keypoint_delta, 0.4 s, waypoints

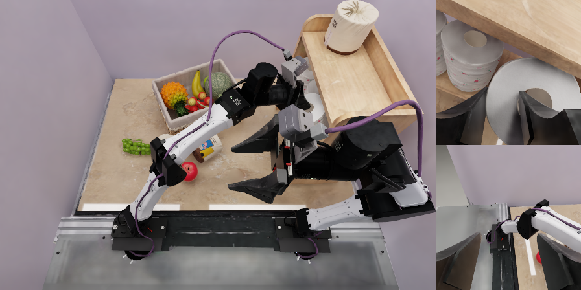R 31 401 176, -100 2 7, 7 0 100, 70. L 265 579 472, 95 17 27, 31 -33 -89, 35. Camera 945, 0 88 48, 100 0 0

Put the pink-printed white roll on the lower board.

R500500500500500504500500495 L517525500488525527509503465
